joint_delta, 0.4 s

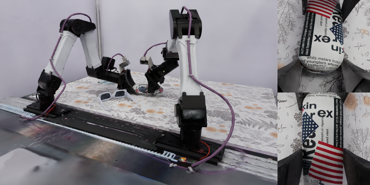R joints 27 123 85 -23 -44 -70, 391 4 41, -1 78 -63, 94 22 25, 61. L joints -12 123 45 53 60 21, 377 83 20, 26 -94 -20, -96 -27 1, 59. Camera -578 -427 383, 84 43 -33, 46 -89 0

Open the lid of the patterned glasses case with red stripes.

R520409288817553462460 L502501496512487496495
